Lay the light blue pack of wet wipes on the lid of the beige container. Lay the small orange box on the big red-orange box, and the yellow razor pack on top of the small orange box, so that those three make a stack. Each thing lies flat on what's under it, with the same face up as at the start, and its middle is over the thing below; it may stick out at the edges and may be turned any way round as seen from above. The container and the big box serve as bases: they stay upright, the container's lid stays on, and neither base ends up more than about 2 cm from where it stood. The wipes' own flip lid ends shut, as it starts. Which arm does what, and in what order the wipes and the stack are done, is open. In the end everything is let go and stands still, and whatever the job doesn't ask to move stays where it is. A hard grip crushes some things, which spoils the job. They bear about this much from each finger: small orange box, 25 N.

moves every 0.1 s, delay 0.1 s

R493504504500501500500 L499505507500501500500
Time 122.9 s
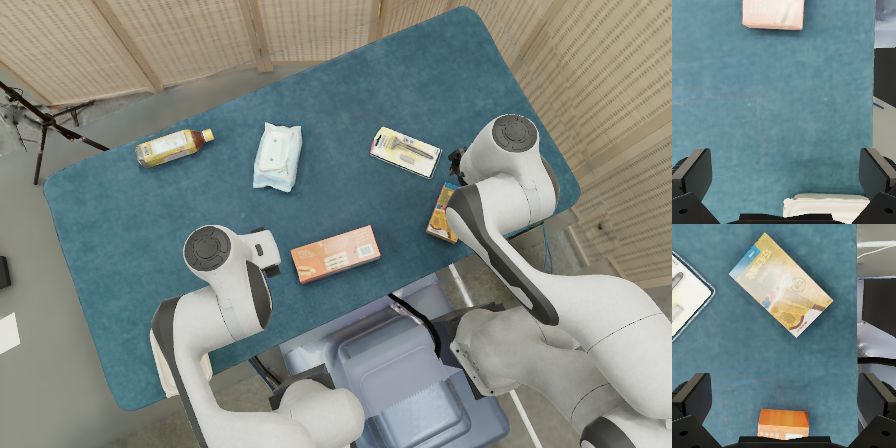C577 R579762329501600502535501406085e619679217 L461762283501600501535501406085e502680172

R487509507500502500500 L498509514500502499500
R469521517499505501491 L496521533500505498500
R458528524499507501491 L494528546501507497500
R449534530499507501486 L492535555501507496493
R448534530500508501492 L492535555501508496493
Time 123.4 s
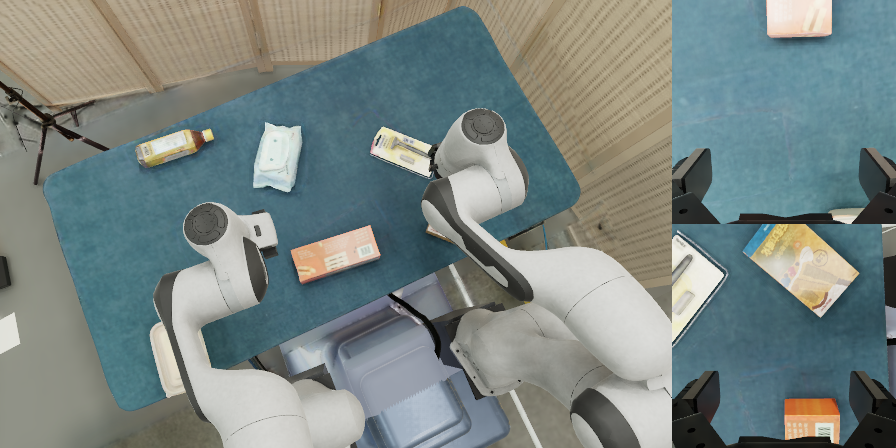C577 R566772336500600501527501404075e613675230 L459772298503600502527501404084e496674188

R448533529500508501486 L492533556501508496493
R449533529500508501492 L493533556501508496500
R448533530499508501487 L492534556500508496495
R449533531499508501493 L492534556500508496500
R449533530500508500485 L492533557500508496495
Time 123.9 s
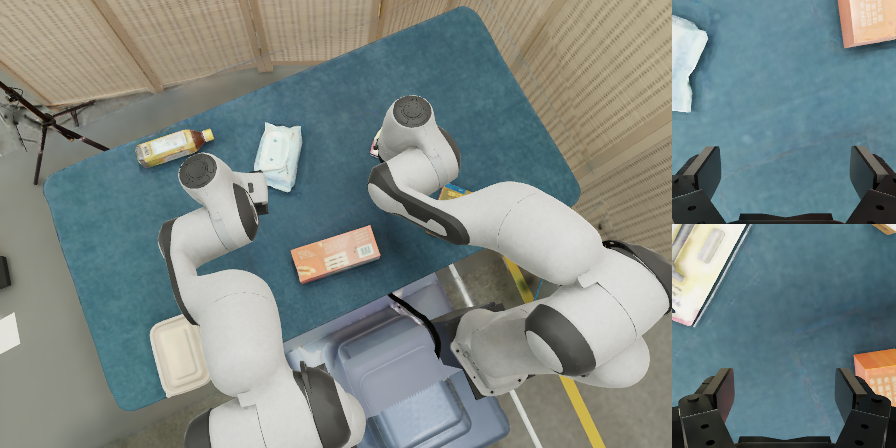C577 R539790351498600500512500401057e598673261 L456790326510599501512500401074e484674224

R448533530500508500490 L492533557501508496500
R448534529500508501485 L492534556500508496495
R448534531500508501492 L492534556500508496500
R450534531500508501485 L492534556499508496495
R449533531500508500492 L492533556500508495500
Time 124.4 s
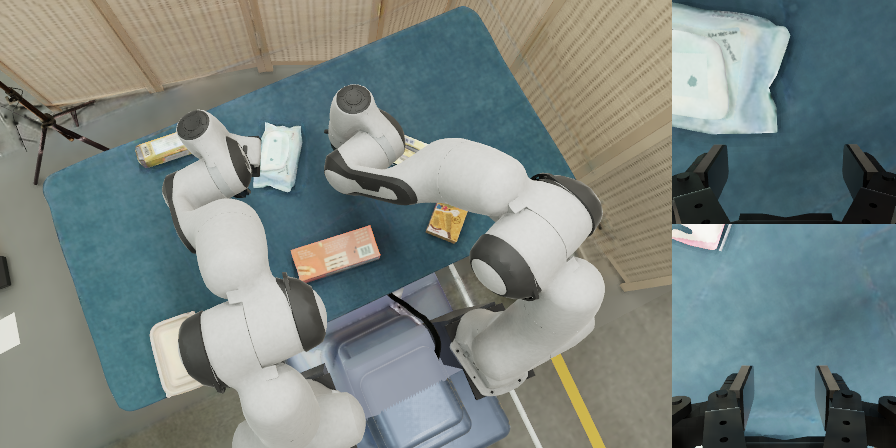C577 R512808366496600500496500400036e583686289 L452809355516599500497500400066e476690255

R451532530500507500488 L493532553499508495495
R454531527500507500494 L492530551499507496500
R468521520500505500493 L494520536499505498500
R481512513500503500500 L497512524500504499500
R494502506 L499503508
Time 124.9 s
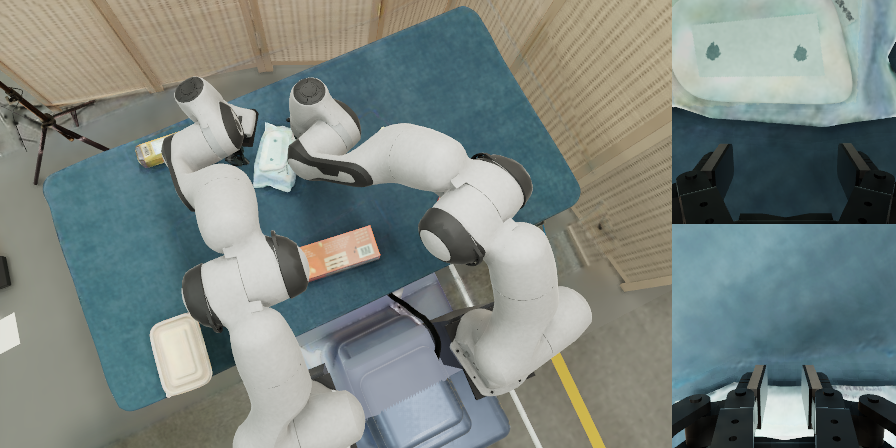C577 R490823379495600500484500401021e568705304 L449824379522598496484500401061e469715275

R498500502 L499500502
hold
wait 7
R500503500 L500503500
R501506499 L501506501
R501506500 L501506501
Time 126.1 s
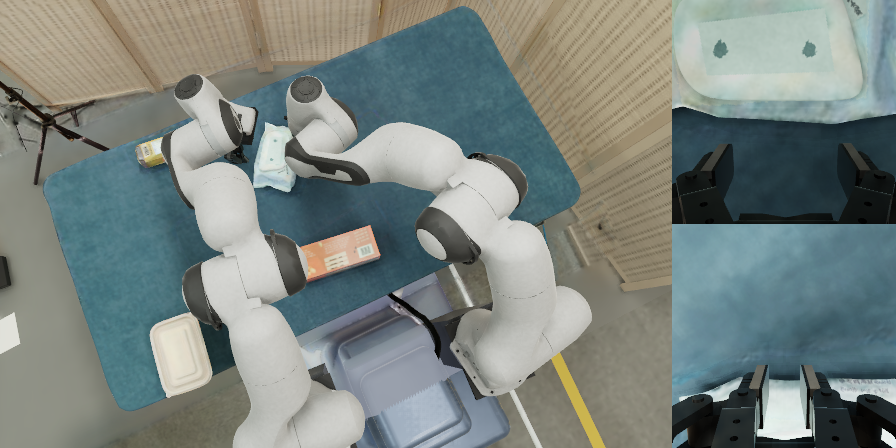C577 R490824379495600500484499401021e567706304 L449825379522597496484500401061e468717276

R500506500 L500507502
R500506500 L499507502
R500506500 L500507502
R500507501 L500507502
R500506501 L500506502
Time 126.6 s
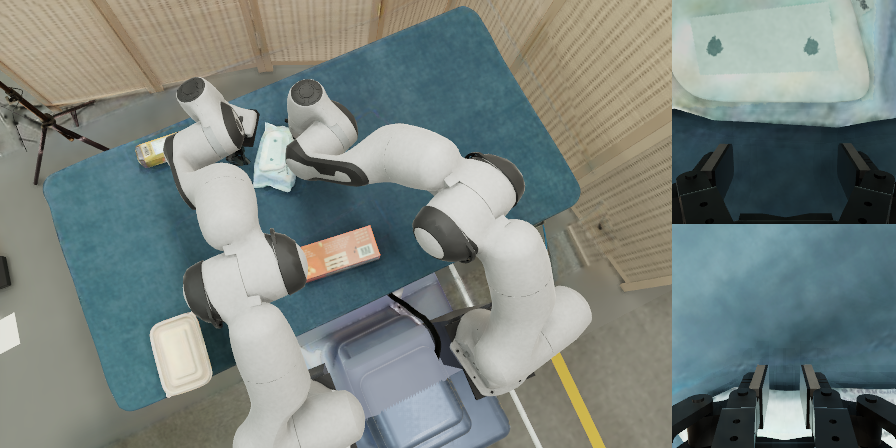C577 R490827379495600500484499401021e567708305 L449828379522597496484500401061e468718277

R500506500 L499506502
R500506500 L499507502
R500507501 L499507502
R500506501 L500506501
R500507501 L500506501
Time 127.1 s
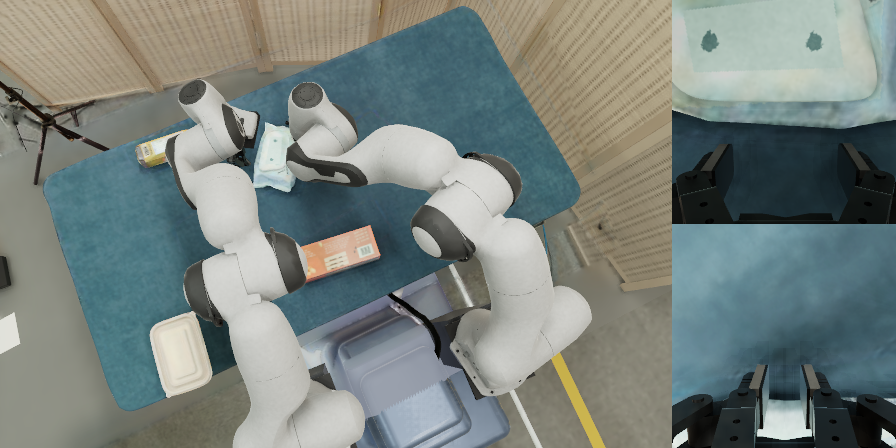C577 R490830379495600500484499401021e566709306 L449831379522597496484500401061e468720277

R499506501 L500506501
R500506501 L499506502
R500506501 L500507502
R500505501 L500506502
R499506500 L500507502
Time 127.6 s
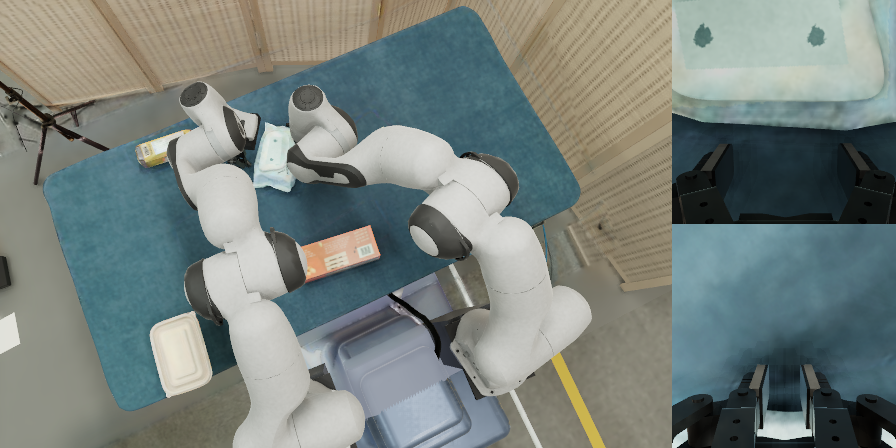C577 R490833379495600500484499401021e565711307 L449833379522597496484500401061e468721278

R499506500 L499507502
R500500500 L500500500
L500500500
hold
L500502500
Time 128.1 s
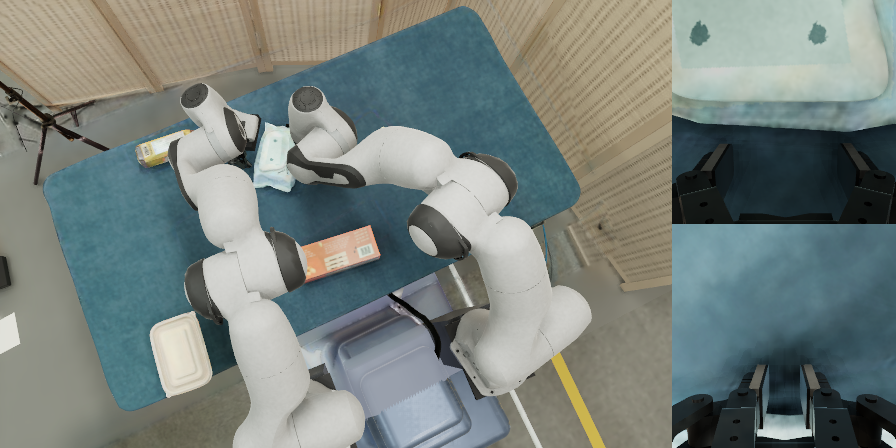C577 R490834379495600500484499401021e565712307 L449834379522597496484500401061e468722278

L500502501
hold
R497500501 L503502502
R493499502 L505502503
R489499503 L509502501
